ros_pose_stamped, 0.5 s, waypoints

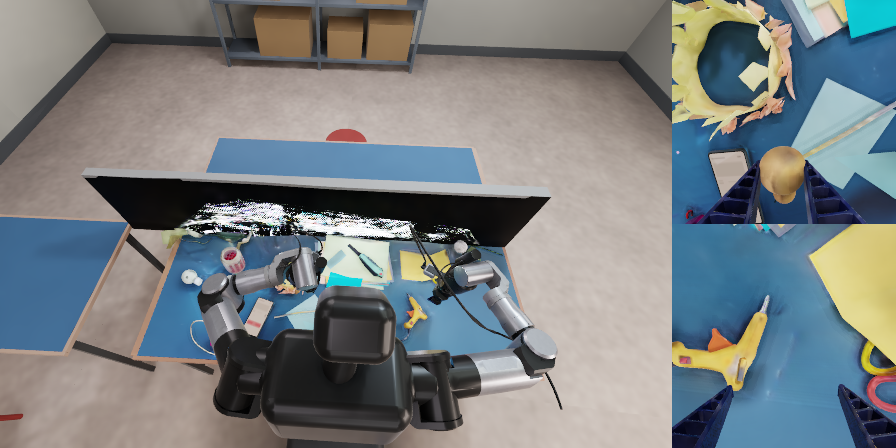R 366 -375 126, 18 25 -95, 83 -56 0, 79. L 349 154 165, 23 11 -97, -45 -87 -21, 32. Camera -95 9 1275, 55 1 -83, 4 -100 1
right_pose: {position: {x: 0.3659, y: -0.3749, z: 0.1257}, orientation: {x: -0.873, y: -0.462, z: -0.138, w: 0.072}}
right_gripper: {position: 0.0794}
left_pose: {position: {x: 0.3486, y: 0.1537, z: 0.1650}, orientation: {x: -0.962, y: 0.241, z: -0.096, w: 0.083}}
left_gripper: {position: 0.0316}

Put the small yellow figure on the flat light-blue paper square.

right_pose: {position: {x: 0.3659, y: -0.3751, z: 0.1258}, orientation: {x: -0.873, y: -0.462, z: -0.139, w: 0.072}}
right_gripper: {position: 0.0801}
left_pose: {position: {x: 0.3441, y: 0.1132, z: 0.0935}, orientation: {x: -0.964, y: 0.233, z: -0.091, w: 0.089}}
left_gripper: {position: 0.0000}
